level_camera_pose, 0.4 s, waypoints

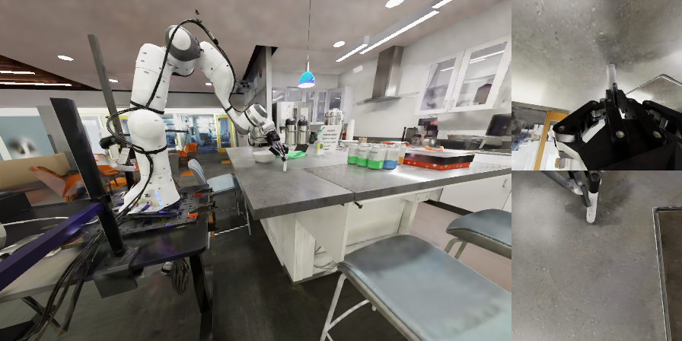R 152 153 770, 43 78 -46, 72 2 70, 15. Camera 229, -1 27 96, 100 4 0
R538538442543578454572502570015

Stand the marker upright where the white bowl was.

R543539442548571448574500567000
